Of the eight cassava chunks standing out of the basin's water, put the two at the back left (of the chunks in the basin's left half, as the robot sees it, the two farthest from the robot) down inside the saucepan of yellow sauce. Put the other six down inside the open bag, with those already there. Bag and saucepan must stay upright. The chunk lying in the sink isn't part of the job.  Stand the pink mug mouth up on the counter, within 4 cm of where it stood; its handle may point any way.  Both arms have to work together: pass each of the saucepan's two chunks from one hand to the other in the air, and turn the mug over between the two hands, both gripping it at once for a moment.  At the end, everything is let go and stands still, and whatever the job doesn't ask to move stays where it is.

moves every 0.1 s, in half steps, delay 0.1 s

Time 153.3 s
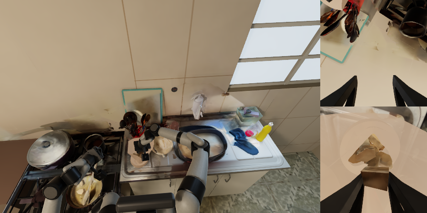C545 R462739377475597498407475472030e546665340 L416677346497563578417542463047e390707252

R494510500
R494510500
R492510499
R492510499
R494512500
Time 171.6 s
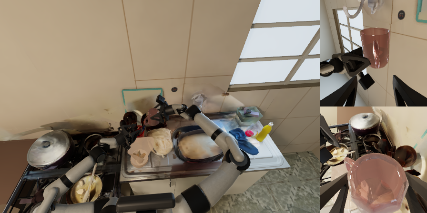C545 R486667400410542515516500599069e572643314 L466672381576500565435501576047e380680282

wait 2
L511498511
L523498522502502500500
L536500529
L538502529
L534500524
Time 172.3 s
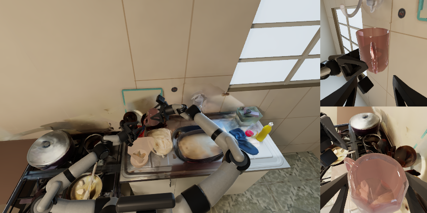C545 R486667400410542515516500599069e572643314 L471672386576499565435499576047e381676287

L521500515
L515500513
L515502513e507472520
L517500513e509472521
L518496507
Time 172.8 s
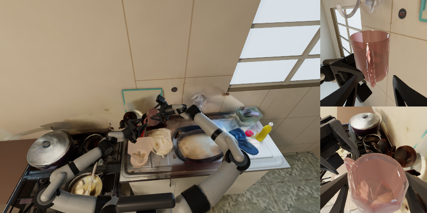C545 R486667400410542515516500599069e572643314 L475672391575499566434500575047e383671294

L518496503
L514500507
L511498511
L511500509
L508500503
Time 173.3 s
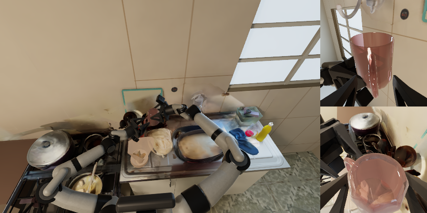C545 R486667400410542515516500599069e572643314 L479672393576499565435499576047e385668297

hold
hold
hold
L500500500498500498460
L500500500500500500460
